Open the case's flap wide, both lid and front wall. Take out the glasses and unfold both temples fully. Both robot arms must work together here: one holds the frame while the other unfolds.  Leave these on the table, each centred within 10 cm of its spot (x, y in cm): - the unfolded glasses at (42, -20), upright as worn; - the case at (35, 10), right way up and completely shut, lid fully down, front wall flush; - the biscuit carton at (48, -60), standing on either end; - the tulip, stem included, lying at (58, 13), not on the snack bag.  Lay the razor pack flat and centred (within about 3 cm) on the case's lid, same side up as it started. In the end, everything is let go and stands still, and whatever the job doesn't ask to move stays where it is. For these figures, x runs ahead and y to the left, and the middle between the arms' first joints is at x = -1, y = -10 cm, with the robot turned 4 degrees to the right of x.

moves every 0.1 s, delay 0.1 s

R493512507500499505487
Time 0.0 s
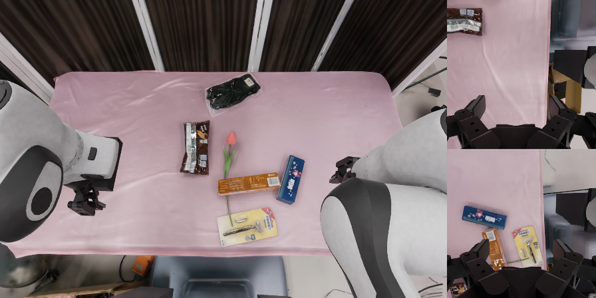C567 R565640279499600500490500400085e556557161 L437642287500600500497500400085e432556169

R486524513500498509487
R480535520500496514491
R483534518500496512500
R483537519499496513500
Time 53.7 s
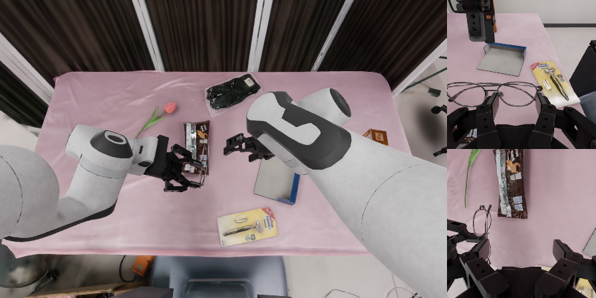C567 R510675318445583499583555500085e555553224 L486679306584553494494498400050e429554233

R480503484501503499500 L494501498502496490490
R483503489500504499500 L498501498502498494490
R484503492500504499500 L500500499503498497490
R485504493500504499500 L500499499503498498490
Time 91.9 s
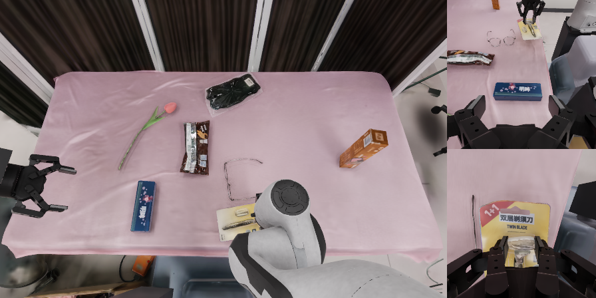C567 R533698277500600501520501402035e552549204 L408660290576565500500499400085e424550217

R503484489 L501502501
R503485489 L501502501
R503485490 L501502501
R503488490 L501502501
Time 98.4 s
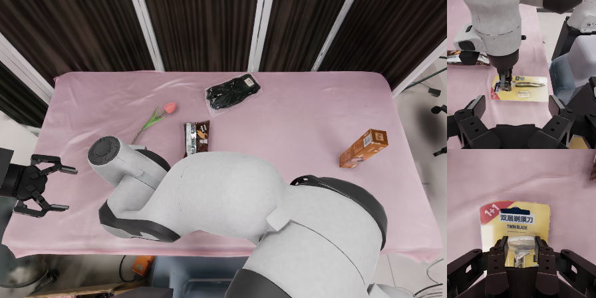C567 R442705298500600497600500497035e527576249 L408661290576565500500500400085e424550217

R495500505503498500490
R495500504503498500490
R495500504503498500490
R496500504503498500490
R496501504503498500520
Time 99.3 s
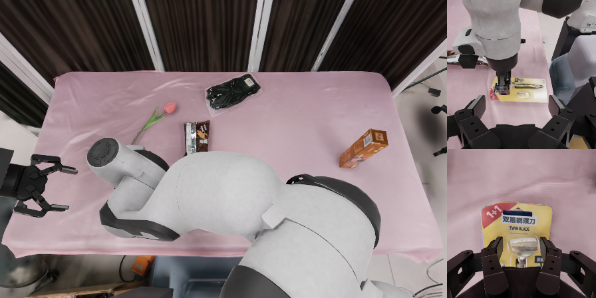C567 R441706299500600499600500499055e526577250 L408661290576564500500500400085e424550217

R498457500
R507440499
R518428495
R535426491
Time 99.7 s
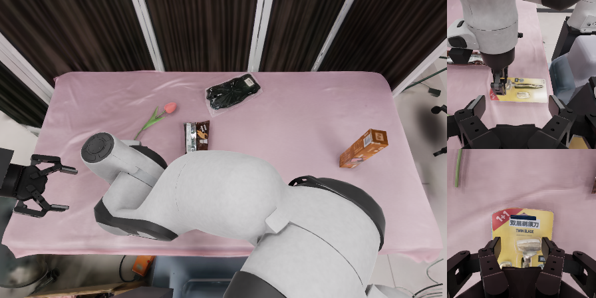C567 R439696302499600502600501498055e528573247 L408661290576564500500500400085e424550217

R548430489
R558436485498499498500
R561440483497499498500
R548458481498499498500
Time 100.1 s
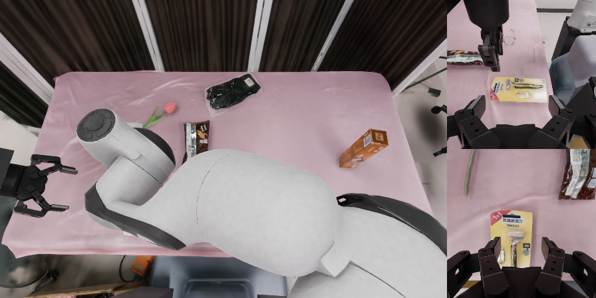C567 R450677305498600502600502498055e535564238 L408661290576564500500500400085e424550217

R534474480498500498500
R520488479498500498500
R512497479497499498500
R509499481496499498500
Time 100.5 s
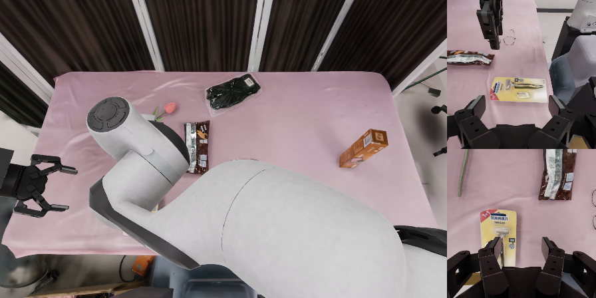C567 R456671304499600503600501499055e539559231 L408661290576564500500500400085e424550217

R509498484497500498500
R508496488
R507494493
R504495496
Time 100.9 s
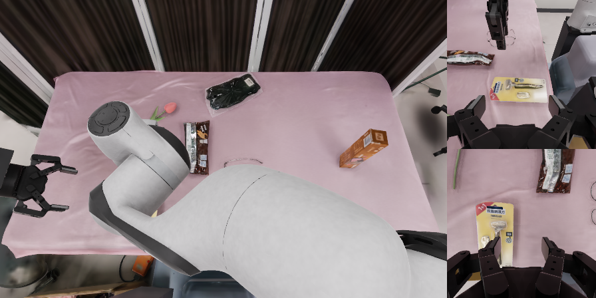C567 R458671300500600500600500499055e540558230 L408661290576565500500500400085e424550217

R502497498
hold
hold
R498502501
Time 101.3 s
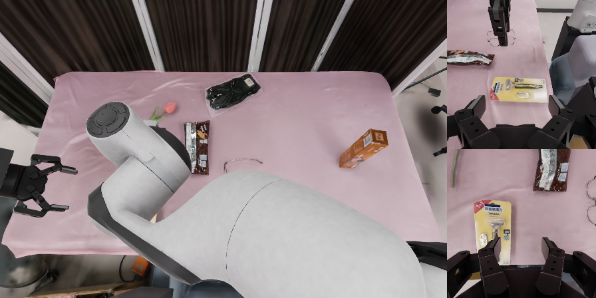C567 R459670299501600500600499499055e540557228 L408661290576565500500500400085e424550217

R498502502
R498502502
R498502502
R498502502
R498502502
R498501502
R498501502
R498500502
R498500502
R498500502
R498500502
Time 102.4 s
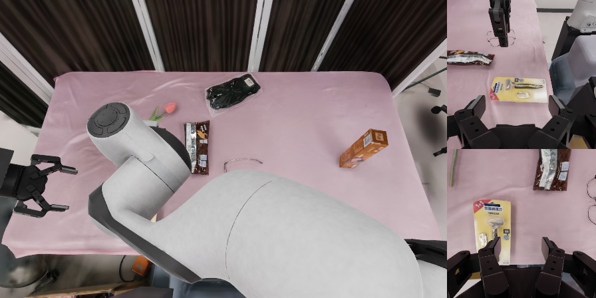C567 R458670299500600500600500499055e540557229 L409661290576565500500500400085e424550217

hold
hold
hold
hold
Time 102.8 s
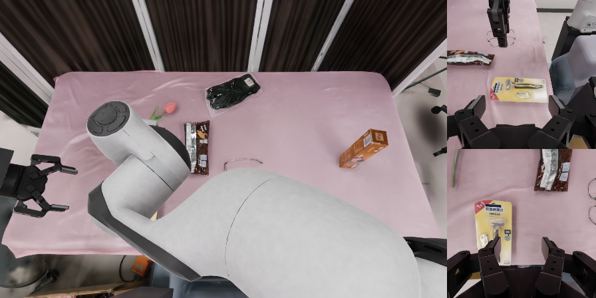C567 R458670300500600500600500498055e540557229 L409661290576565500500500400085e424550217

hold
hold
hold
hold
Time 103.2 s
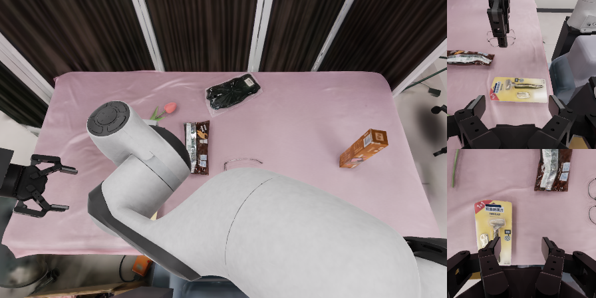C567 R458670300500600500600500498055e540557229 L409661290576565500500500400085e424550217

hold
hold
hold
hold
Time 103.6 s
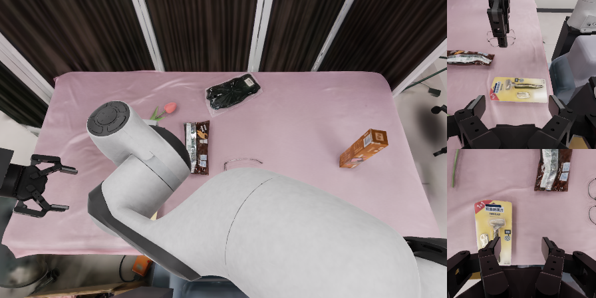C567 R458670300500600500600500498055e540557229 L409661290576565500500500400085e424550217

hold
hold
hold
hold
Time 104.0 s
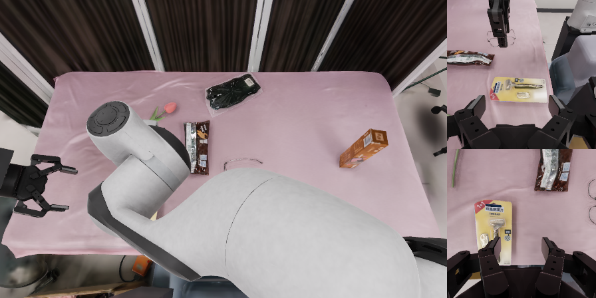C567 R458670300500600500600500499055e540557229 L409661290576565500500500400085e424550217

done
